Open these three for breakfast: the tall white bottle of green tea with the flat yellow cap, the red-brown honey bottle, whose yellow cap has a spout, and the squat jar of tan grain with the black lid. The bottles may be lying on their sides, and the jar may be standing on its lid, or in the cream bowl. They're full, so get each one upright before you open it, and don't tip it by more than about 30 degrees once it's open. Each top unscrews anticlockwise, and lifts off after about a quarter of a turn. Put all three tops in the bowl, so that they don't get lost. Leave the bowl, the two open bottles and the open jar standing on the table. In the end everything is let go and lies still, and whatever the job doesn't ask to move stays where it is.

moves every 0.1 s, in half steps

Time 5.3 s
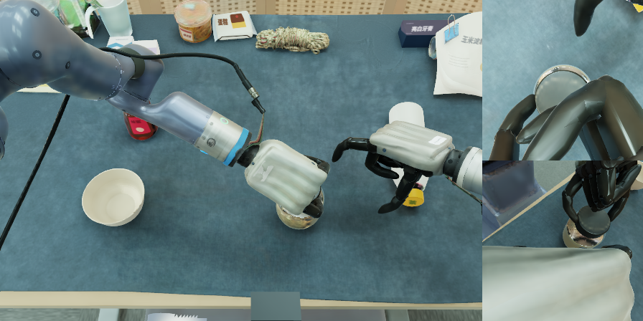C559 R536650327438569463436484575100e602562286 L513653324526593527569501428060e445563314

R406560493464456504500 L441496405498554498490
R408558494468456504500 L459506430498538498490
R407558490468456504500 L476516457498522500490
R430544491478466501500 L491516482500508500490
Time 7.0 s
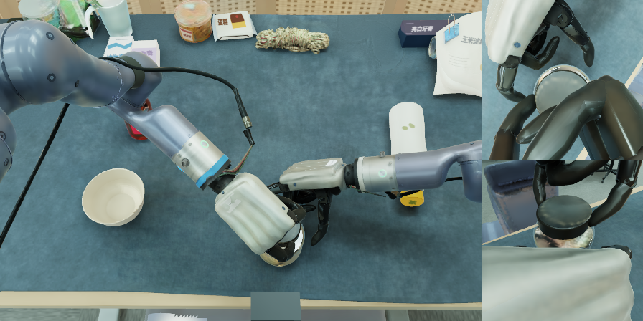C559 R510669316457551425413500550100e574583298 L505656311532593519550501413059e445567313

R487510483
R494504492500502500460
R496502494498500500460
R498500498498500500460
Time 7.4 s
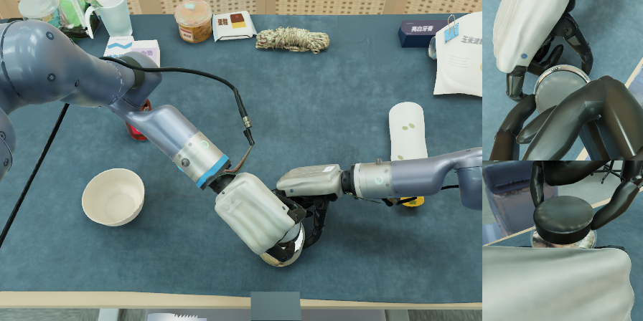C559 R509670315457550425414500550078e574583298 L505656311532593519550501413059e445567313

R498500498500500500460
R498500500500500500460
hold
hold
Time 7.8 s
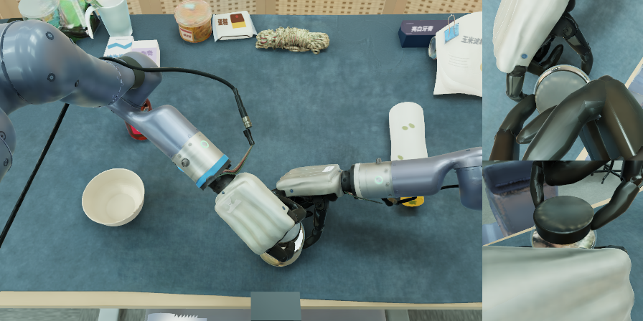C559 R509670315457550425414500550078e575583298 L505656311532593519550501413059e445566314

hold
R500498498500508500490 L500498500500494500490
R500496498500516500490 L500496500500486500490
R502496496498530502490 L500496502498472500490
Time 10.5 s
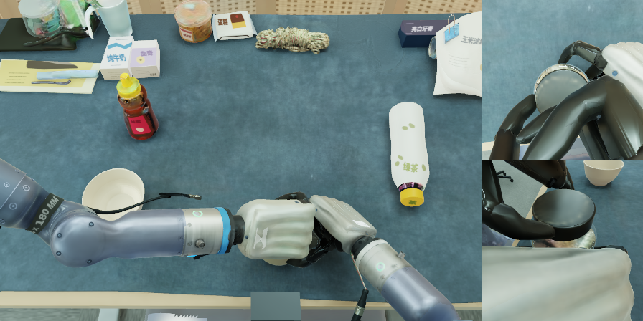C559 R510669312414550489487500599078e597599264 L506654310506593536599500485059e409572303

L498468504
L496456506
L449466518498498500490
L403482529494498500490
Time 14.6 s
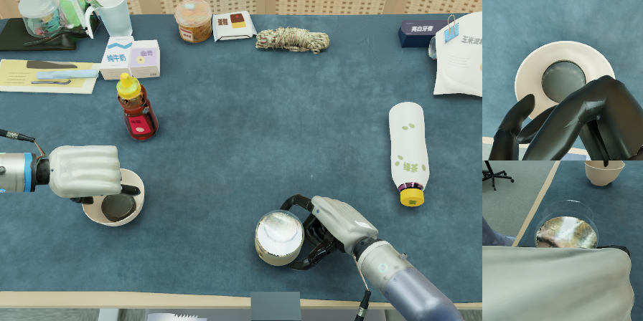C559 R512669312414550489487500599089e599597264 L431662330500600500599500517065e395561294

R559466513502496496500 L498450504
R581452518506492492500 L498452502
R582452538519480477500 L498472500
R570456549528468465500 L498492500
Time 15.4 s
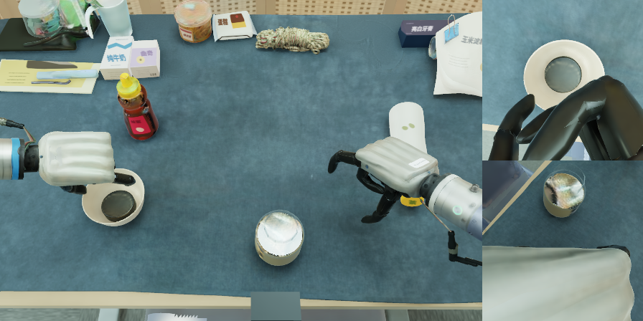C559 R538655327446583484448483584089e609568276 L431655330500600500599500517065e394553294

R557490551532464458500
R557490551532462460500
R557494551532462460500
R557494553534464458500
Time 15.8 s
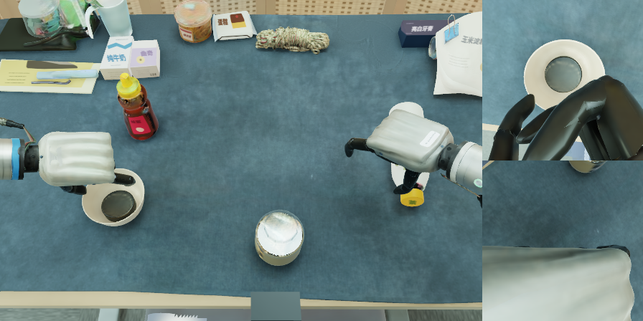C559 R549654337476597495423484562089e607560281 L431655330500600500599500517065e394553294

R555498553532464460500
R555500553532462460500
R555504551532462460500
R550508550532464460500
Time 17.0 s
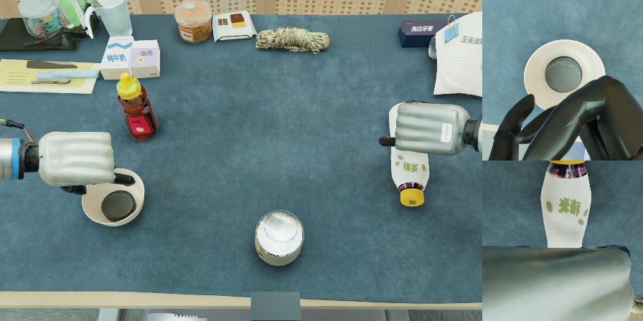C559 R570659357522590539403517514089e599565289 L431655330500600500599500517065e394553294

hold
R502508504
R502518504
R502540504
R504552506
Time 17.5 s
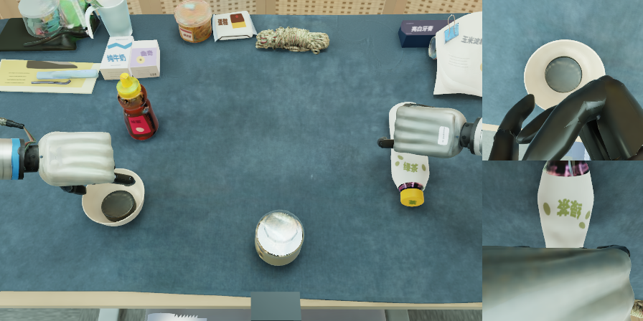C559 R571664359522589539403517514089e597571289 L431655330500600500599500517065e394553294

R502544502
R500530500
R500516502500500500460
R500508500500500500460
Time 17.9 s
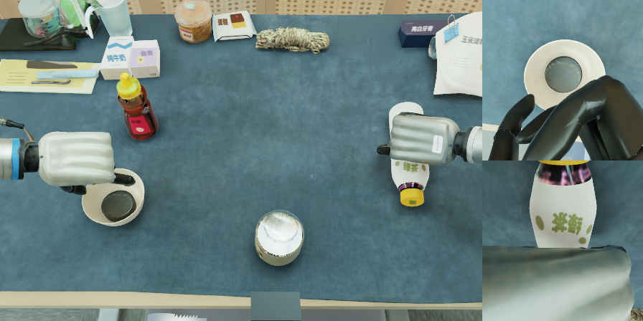C559 R571670359522589539403518514068e594579288 L431655330500600500599500517065e394553294

R498502500500500500460
R498500500500500500460
R498500498500500500460
R498500498500500500460
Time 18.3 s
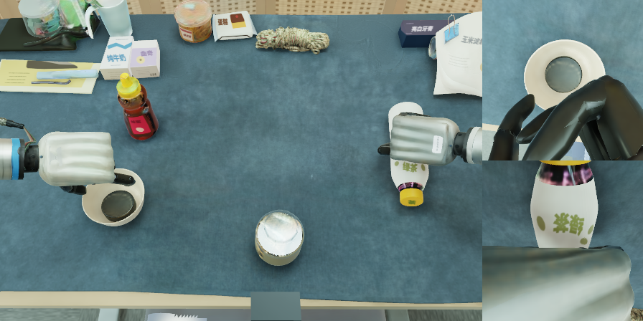C559 R571670359522589539403518514062e594579288 L431655330500600500599500517065e394553294

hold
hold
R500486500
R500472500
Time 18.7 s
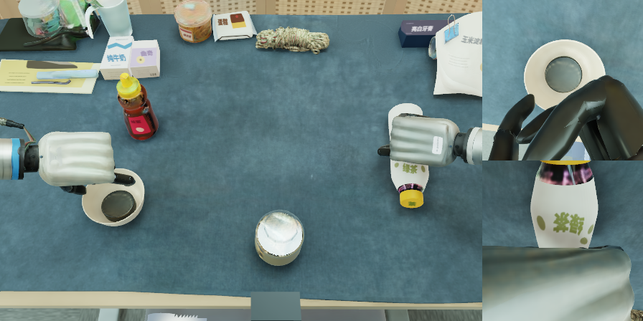C559 R571669358522590538403518514062e595576289 L431655330500600500599500517065e394553294

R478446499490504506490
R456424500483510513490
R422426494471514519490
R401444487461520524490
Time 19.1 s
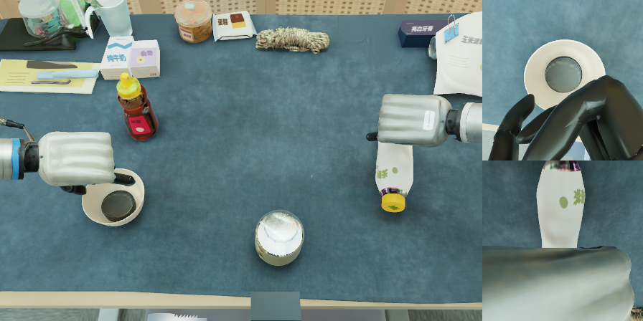C559 R559657355513597519402510519024e595560294 L431655330500600500599500517065e394553294

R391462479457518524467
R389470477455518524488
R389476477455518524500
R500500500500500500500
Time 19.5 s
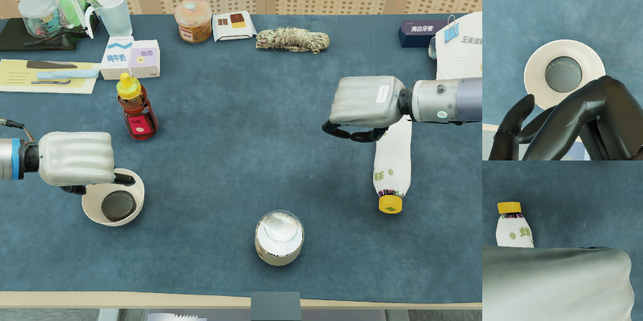C559 R538651351498600491404501528000e587552299 L431655330500600500599500517065e394553294

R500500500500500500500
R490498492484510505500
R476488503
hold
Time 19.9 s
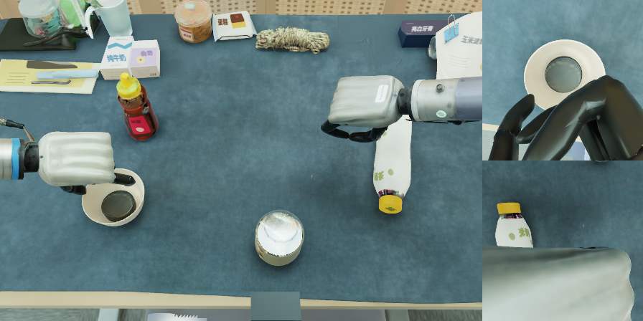C559 R537651350496599487405501530000e587552299 L431655330500600500599500517065e394553294

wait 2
R516506503510500498540
R530510505518498495540
R558518503532496492540
R578522508546494490540
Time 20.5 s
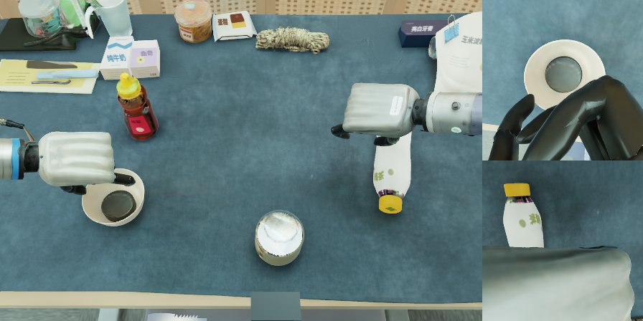C559 R547654352503600508403501526050e593556295 L431655330500600500599500517065e394553294

R588528504548496490540
R586526508550496490531
R564520505536498494517
R540512502522498497508
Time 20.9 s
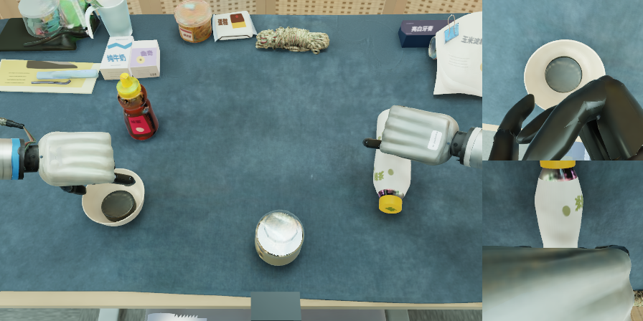C559 R562659353509593537403501523085e601568286 L431655330500600500599500517065e394553294

R514502503512498499505
R504500502
R498498502
hold
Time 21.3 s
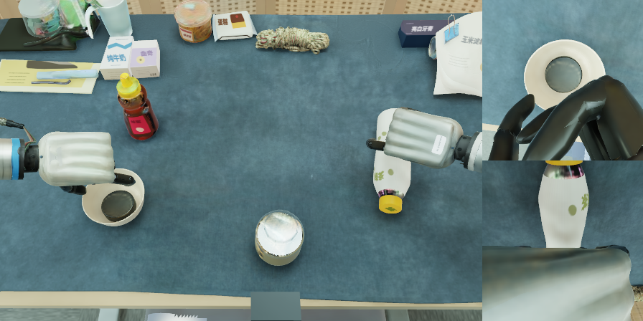C559 R563659353509591540403500522086e602570285 L431655330500600500599500517065e394553294

hold
R502498504
hold
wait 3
R498510500
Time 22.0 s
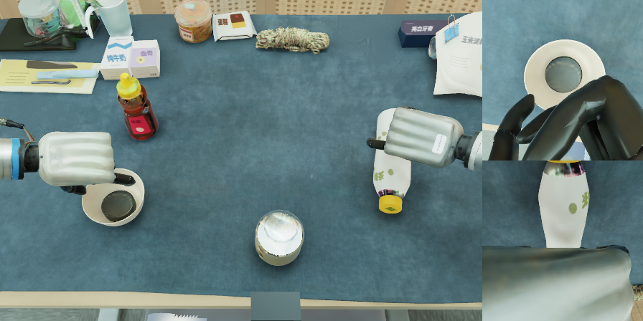C559 R564660353509591540403500523086e601571285 L431655330500600500599500517065e394553294

R498520502
R498538504
R500552506
R500546502
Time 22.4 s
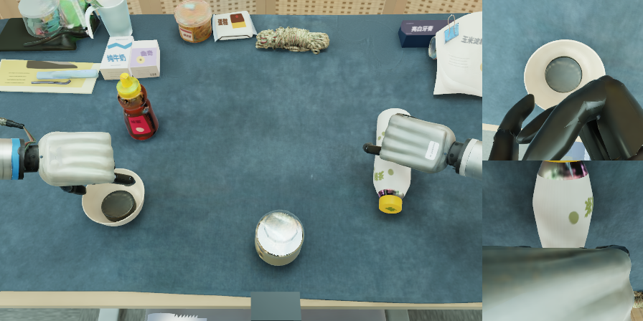C559 R564667355509591540403500523086e598579285 L431655330500600500599500517065e394553294

R498532500
R500516500500498500460
R500508498500498498460
R500502500500500498460
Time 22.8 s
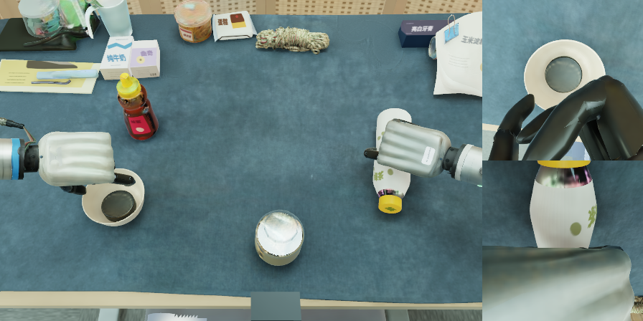C559 R563670355509591540402500522061e596584284 L431655330500600500599500517065e394553294

R500502500500500500460
R500502500500500500460
R500502500500500500460
hold
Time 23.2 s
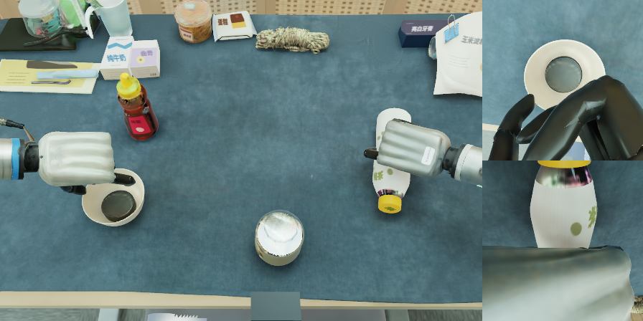C559 R563670355509591540403500522061e596583284 L431655330500600500599500517065e394553294

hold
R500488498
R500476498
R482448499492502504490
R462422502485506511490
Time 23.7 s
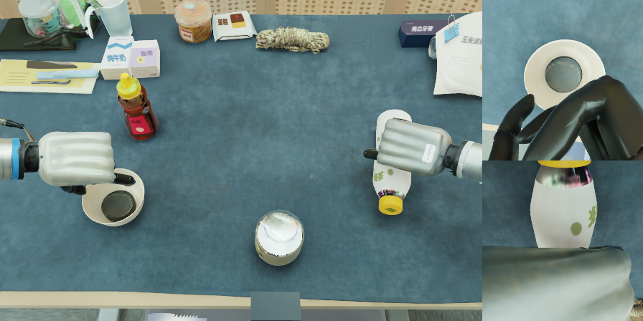C559 R561665353508594534403500523061e598575286 L431655330500600500599500517065e394553294

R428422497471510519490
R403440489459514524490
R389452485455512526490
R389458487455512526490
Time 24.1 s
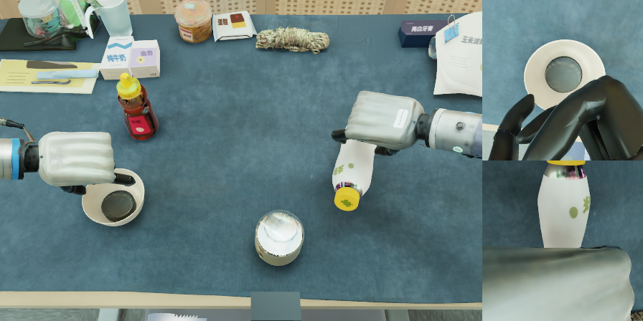C559 R541654349493600503406492534033e595559293 L431655330500600500599500517065e394553294

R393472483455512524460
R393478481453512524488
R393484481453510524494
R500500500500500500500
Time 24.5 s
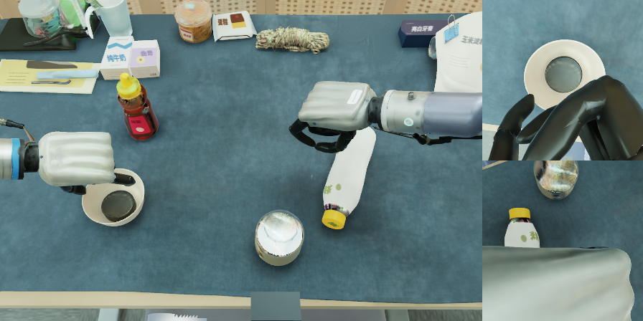C559 R522650346477594476410489543000e586555300 L431655330500600500599500517065e394553294

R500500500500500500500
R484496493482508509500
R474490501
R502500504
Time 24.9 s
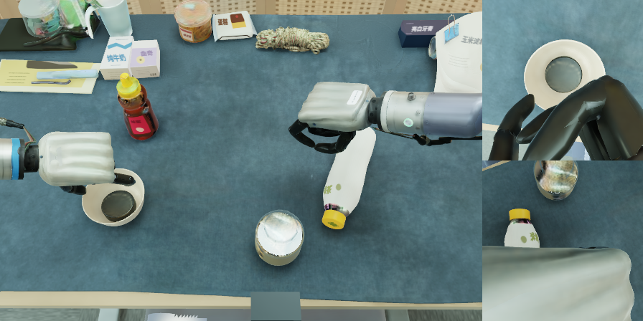C559 R522650345475593473411489545000e586555300 L431655330500600500599500517065e395553295

hold
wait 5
R516498507496508504540 L520496499500502500500
R533496514494518508540 L540494498502504500500
R566494531489534517540 L584486494504508500500
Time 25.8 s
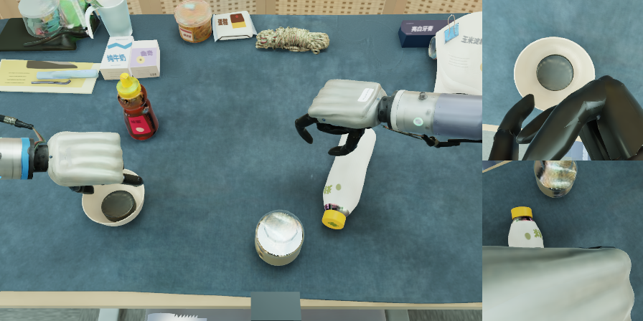C559 R526650347467590472417487554036e589557298 L436654330499600501599500514065e396551296

R586488542481548525540 L612484493504510500500
R600488549481552525540 L630480490504514500500
R602488547481552525531 L630484488506514502500
R602488547481552525518 L631488486506514500500
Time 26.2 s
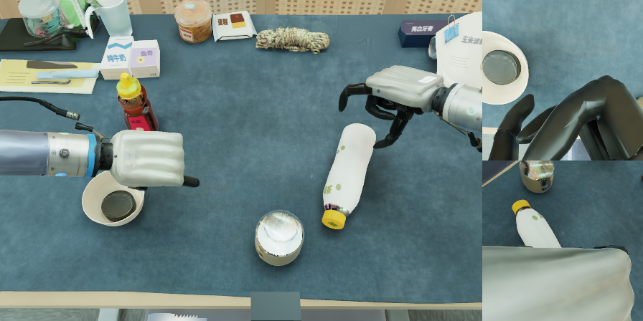C559 R546647356441577476446484582083e597560292 L462651328499600507600501505065e402546301

R602488547481552525508 L631492484506514500500
R600488547481552525500 L631496484506516500500
R600488549481554525500 L633498482504518500500
R600488549483552525500 L633502480506520502500
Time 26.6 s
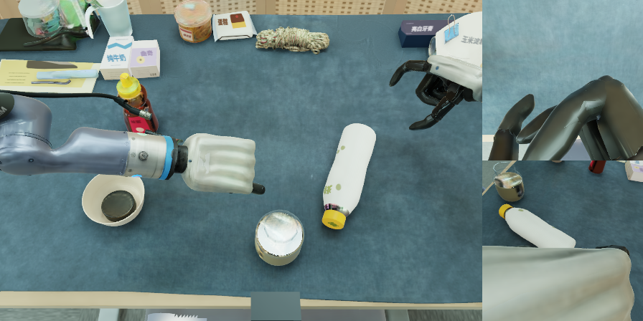C559 R566645366421560492484491598086e601561288 L488650326499599513600502493065e411550307

R600488547481552525500 L633504478508520502500
R576490534487538517500 L631510476506522502500
R551492524492526510500 L631516478506522502500
R523496513496512506500 L627526480510524502500
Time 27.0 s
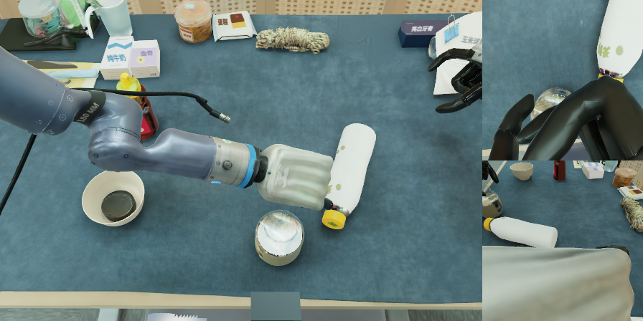C559 R580643372414550508509499600086e602561287 L515652323500598519597504477065e426557313

R508498506 L621536476512526501500
L585536480510524502500
L553534481508518502500
L524520493506510502500
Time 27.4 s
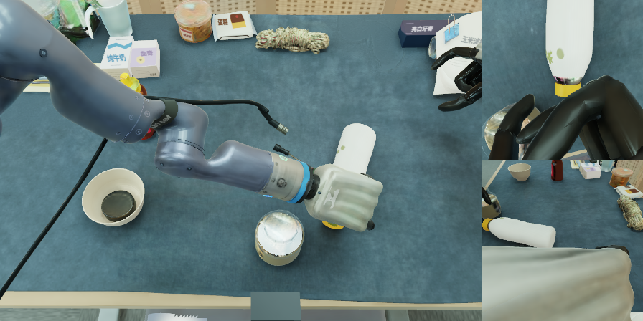C559 R580643372414550509510499600086e602561287 L530659320502597525593507464065e442563314

L510506494
hold
hold
hold
L500506500
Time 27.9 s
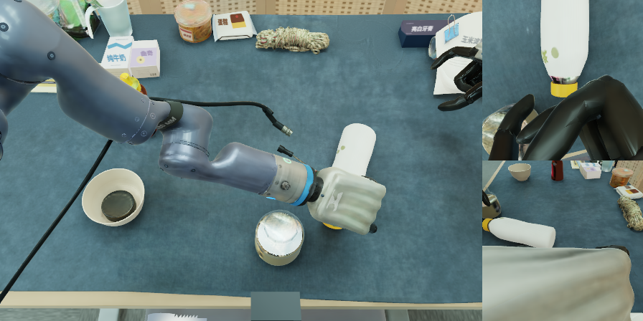C559 R580643372414550509510499600086e602561287 L531660319502597526593508464065e444564314

L500514500
L500530502
L500542502
L500548502
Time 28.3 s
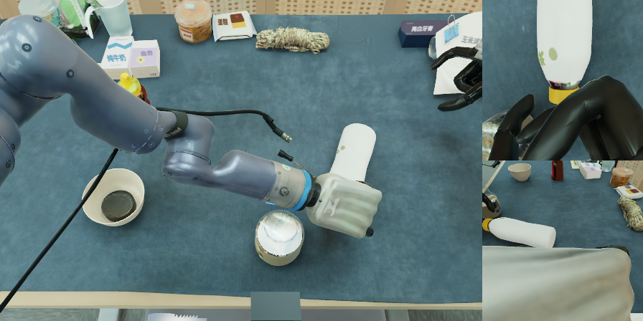C559 R580643372414550508509499600086e602561287 L531666320502597526593508464065e446568313

L502546500
L502534500
L500522500
L500510500500500498460
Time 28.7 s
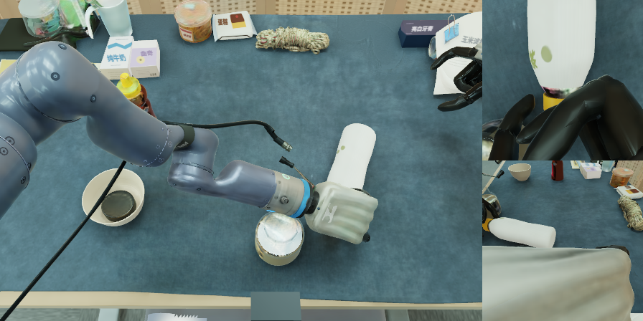C559 R580643372414550508509499600086e602561287 L531672320502597526593507463057e449573311

L500504498500500498460
L500502500500500500460
L500500500498500500468
L500500500500500500468
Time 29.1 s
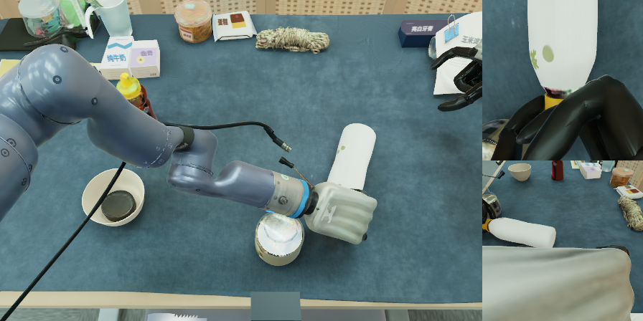C559 R580643372414550508509499600086e602561287 L531672320503597526593507463037e449573311

L500500500500500500468
hold
hold
hold
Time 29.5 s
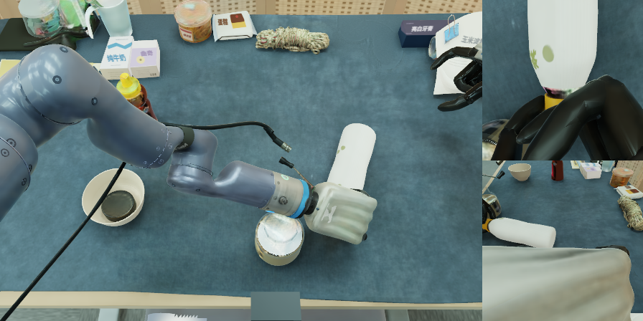C559 R580643372414550508509499600086e602561287 L531672320503597525593507463037e449573311

hold
L500490500494500502490
L500478502488500505490
L511452512476496505490
L521432517466492506490
